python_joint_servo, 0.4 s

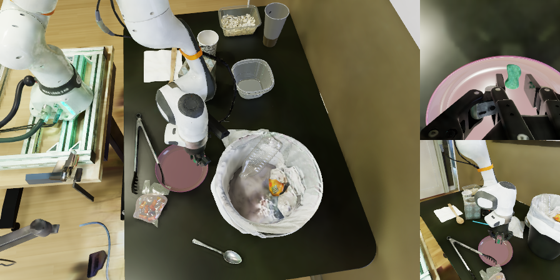R joints 0 38 -22 -130 42 161 84, 436 -238 17, -1 -1 -100, 61 -79 0, 31. Camera 464 -661 994, 2 45 -89, 100 -6 0
arm.servo_j([0.005, 0.667, -0.386, -2.275, 0.740, 2.815, 1.460])
arm.gripper.move(0.031)

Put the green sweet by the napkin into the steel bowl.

arm.servo_j([-0.016, 0.667, -0.371, -2.269, 0.741, 2.816, 1.452])
arm.gripper.move(0.030)
